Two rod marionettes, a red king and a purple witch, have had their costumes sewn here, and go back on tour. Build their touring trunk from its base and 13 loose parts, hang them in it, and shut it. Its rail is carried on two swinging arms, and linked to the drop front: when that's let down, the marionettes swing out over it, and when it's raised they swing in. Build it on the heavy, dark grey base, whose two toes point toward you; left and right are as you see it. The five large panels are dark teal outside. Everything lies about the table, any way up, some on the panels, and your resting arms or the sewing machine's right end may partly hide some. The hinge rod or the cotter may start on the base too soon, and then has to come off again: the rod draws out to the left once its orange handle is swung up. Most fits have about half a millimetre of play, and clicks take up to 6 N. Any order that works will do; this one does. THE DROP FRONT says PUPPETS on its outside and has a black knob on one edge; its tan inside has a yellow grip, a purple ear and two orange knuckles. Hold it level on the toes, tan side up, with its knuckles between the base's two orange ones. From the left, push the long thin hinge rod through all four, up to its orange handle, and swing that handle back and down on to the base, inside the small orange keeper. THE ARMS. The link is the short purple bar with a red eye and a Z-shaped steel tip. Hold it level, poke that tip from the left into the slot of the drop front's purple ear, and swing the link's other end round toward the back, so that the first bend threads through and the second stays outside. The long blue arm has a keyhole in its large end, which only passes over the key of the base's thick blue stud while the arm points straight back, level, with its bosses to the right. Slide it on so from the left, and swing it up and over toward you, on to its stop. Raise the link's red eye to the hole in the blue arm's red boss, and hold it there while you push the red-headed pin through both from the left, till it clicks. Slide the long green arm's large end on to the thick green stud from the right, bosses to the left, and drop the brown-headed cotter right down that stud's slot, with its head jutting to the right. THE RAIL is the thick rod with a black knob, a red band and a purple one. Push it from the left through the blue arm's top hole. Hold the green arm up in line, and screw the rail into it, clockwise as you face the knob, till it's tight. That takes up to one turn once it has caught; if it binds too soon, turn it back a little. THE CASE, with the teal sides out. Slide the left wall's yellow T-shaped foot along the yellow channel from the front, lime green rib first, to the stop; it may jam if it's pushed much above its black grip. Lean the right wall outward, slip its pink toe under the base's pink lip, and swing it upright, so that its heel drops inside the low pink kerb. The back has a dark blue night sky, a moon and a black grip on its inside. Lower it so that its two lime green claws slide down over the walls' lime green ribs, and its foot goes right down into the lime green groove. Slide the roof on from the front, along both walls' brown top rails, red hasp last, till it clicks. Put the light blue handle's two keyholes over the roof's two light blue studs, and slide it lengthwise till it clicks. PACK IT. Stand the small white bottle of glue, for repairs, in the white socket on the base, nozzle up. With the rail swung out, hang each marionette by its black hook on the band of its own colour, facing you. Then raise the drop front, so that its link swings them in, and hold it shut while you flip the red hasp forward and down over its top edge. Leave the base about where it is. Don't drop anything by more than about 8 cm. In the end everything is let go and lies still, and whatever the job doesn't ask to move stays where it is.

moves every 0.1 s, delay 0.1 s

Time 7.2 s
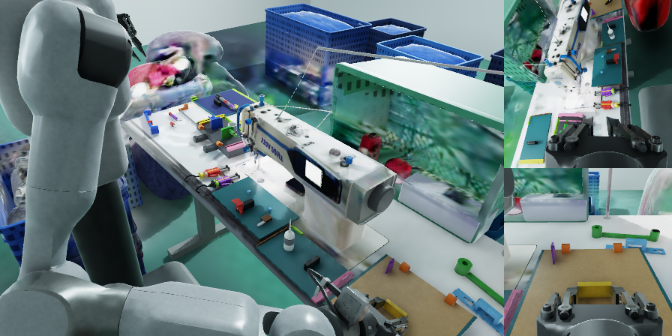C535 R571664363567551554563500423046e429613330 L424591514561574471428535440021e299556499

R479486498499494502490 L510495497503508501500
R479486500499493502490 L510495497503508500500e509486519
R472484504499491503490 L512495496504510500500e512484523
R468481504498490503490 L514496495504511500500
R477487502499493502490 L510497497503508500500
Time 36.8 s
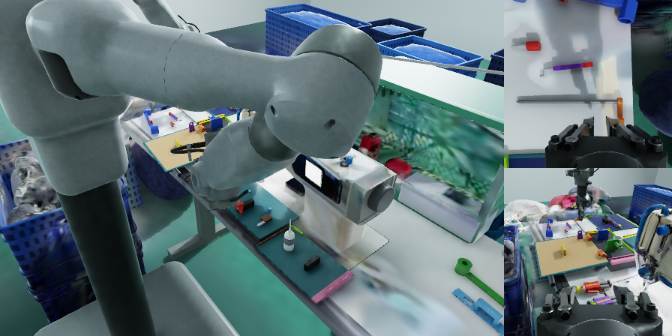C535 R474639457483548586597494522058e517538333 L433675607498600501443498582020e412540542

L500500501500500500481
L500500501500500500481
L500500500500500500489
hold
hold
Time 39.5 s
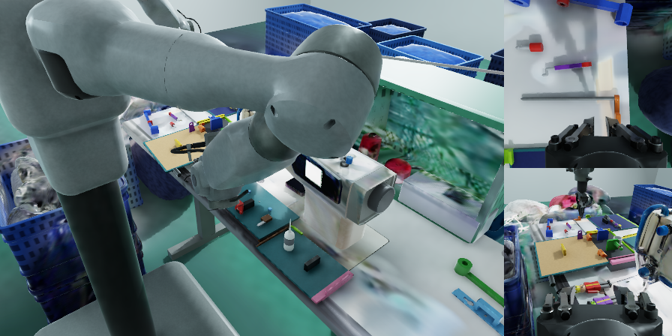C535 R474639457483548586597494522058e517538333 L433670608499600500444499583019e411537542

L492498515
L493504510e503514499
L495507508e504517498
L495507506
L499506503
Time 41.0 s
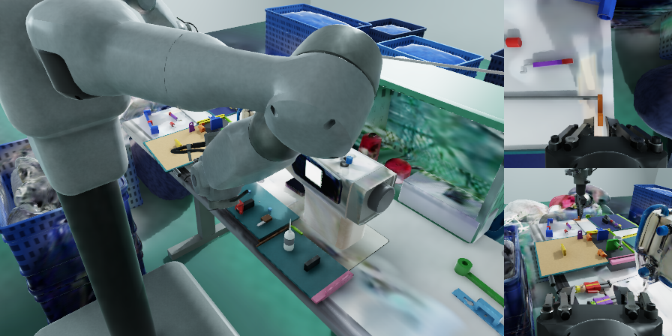C535 R474639457483548586597494522058e517538333 L430675614498600501443498582019e412547542

hold
L500500500500500500481
L500500500499500500481
L500500500499500500489
L499500501500500500494
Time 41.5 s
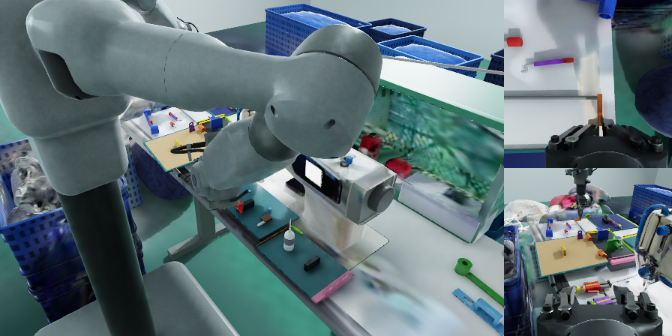C535 R474639457483548586597494522058e517538333 L430675614499600500444499583007e412548542

L498500500500500500494
L498500500500500500494
hold
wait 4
R496503510501500499500 L500493500
R492506519502500498500 L500485500
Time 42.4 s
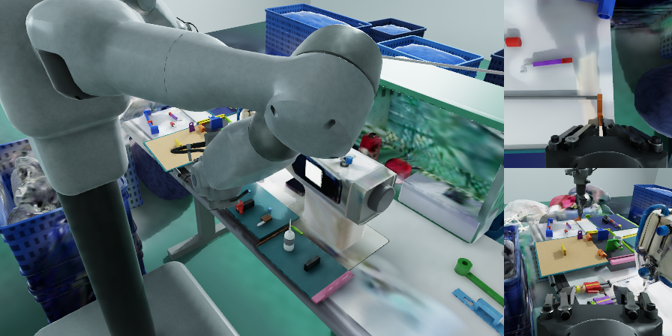C535 R474639458484547587597493521058e518539335 L430674614499600500444499583007e412547542

R485507523502499498500 L502479501
R483508522502498499500 L503479501
R484508521502498499500 L505485490501502495494
R486508520502499498500 L509490481502504490494
R486507519 L508494473502502487494
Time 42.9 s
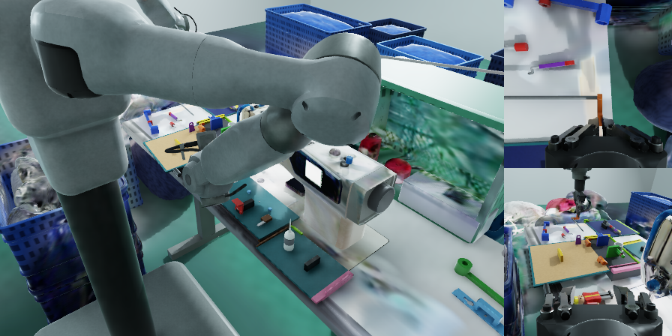C535 R470642468486544589597489520058e525545351 L430666613503600502446500584007e411536542

R486507518501498498500 L504496472503501486494
R489506517502499498500 L505496473503500485494
R489505516502499498500 L507496475503499484494
R490505514502499498500 L507496479504499485494
R491504514 L507497480505499486494
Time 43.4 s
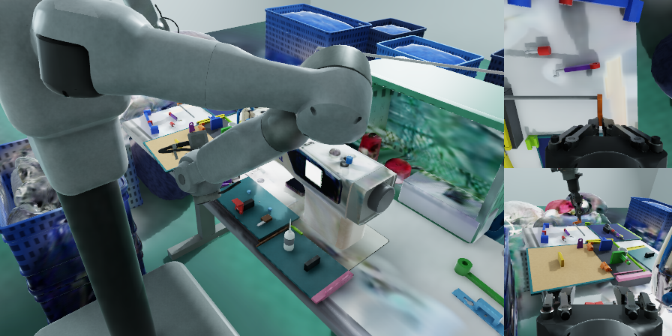C535 R466645476488542590597485521058e527552362 L433664602529595510448507585007e403521543

R492505512501499498500 L507497482505499489494
R493503511502499498500e499513510 L505498483504499491494
R494502507e499510505 L505498490502500494494
R496503506 L503499492503500496494
R497502506501500498500 L505497495505500495494
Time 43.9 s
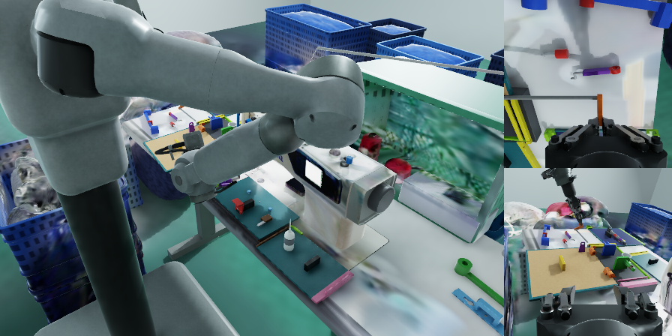C535 R463646481488540591596482521058e527557368 L435663595543589517449508585007e396518544

R497502506 L503498492503500496494
R496502505 L501499494504499496494
R497501505501500499500 L503498496506499496494
R497501504 L501500494505499496494
R496502504501500498500 L501500495507498495494
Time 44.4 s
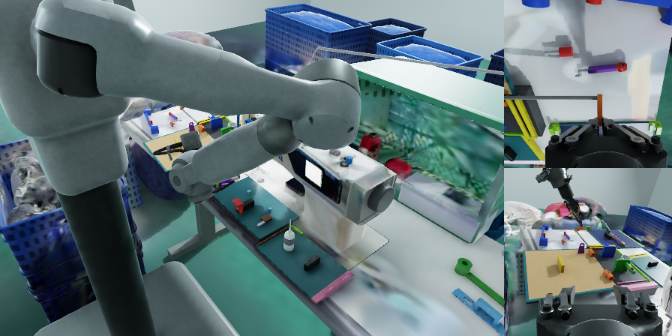C535 R463647483489539591596480520058e527559370 L436662593549584525448505586007e394517544

R497501504502499498500 L500501496510497493494e486509505
R497501503 L500502494506498496494e487507504
L500502495
L504498500
L504498501
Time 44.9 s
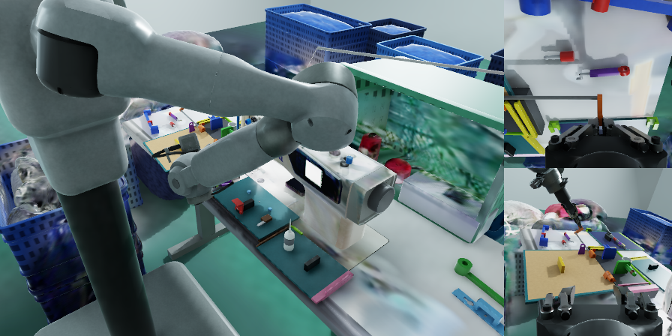C535 R462648484489538592595477521058e526561372 L435663591553577535446499584007e391520546

L504498501
L503498501
L503499501
L502499501
hold
hold
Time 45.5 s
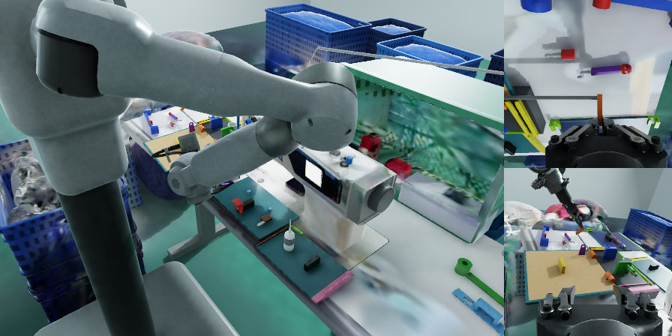C535 R461648485489538592595477521058e526561372 L436662591554577535446499584007e390520546

hold
L500499499
L500498497
L501498496e485499502
L501500495e481500503
L502500495
L503500494
L501500496e485502502
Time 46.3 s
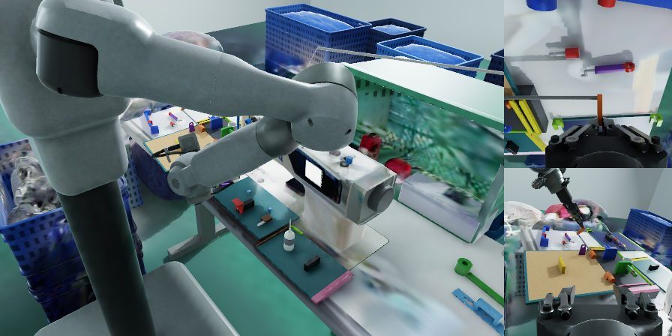C535 R461648485489538592595477521058e526561372 L437662590554577535446499584007e386519546

L502500495e481502502
L502500495
L503500495
L502501496
L501501497e491502501
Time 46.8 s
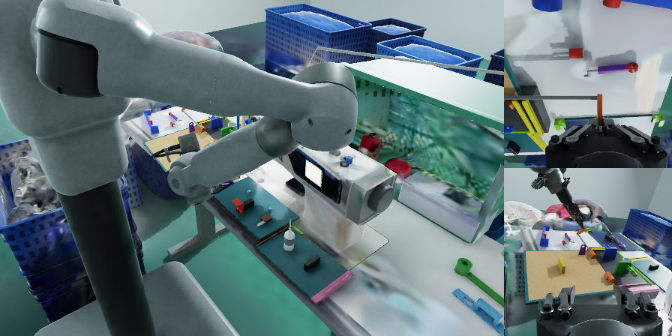C535 R461648485489538592595477521058e526561372 L437661589553577536446499584007e382519547

L501501497e491502501
hold
hold
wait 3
L501500497500499499508
L503500495
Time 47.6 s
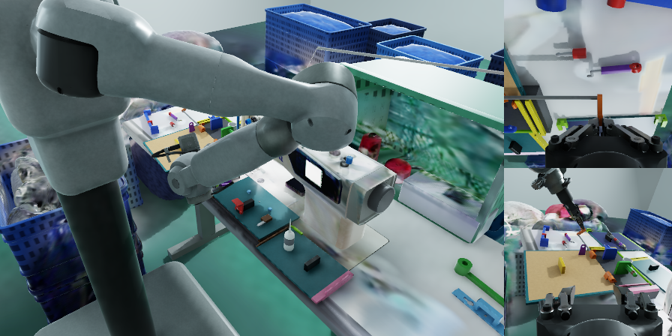C535 R461648485489538592595477521058e526561372 L438662588554577535446499584007e380520547

L504500493
L505500493e486503501
L506499485e484502501
L507497478
L510497471
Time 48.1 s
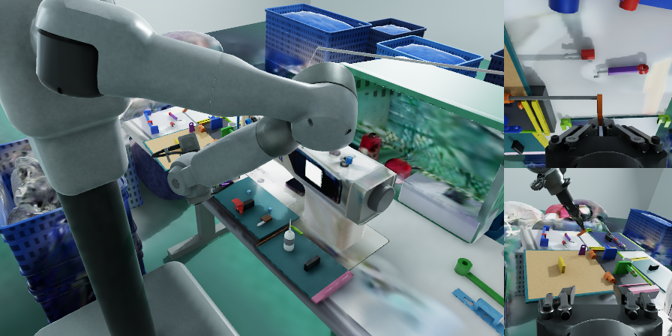C535 R461648485489538592595477521058e526561372 L439661584553576537445499583008e376520547

L509498470e492500500
L510500466498503500500e487504501
L512502463496503499500
L514501465496504499500
L511501475497503499500
